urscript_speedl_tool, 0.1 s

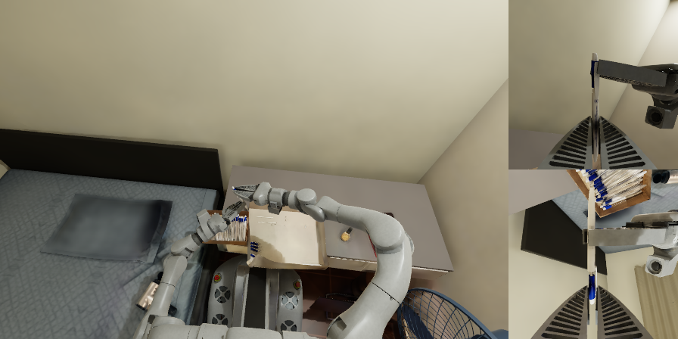R -64 977 652, -84 36 40, -45 -7 -89, 11. L -41 1053 631, 78 -20 59, 44 -49 -75, 9. Camera 1295, 1 78 62, 100 -1 0

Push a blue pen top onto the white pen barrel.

speedl(in_tool([0.015, 0.002, 0.000, 0.00, 0.00, 0.00]), a=5) # right
rq_move(243) # right
speedl(in_tool([0.000, 0.000, 0.000, 0.00, 0.00, 0.00]), a=5) # left
rq_move(249) # left
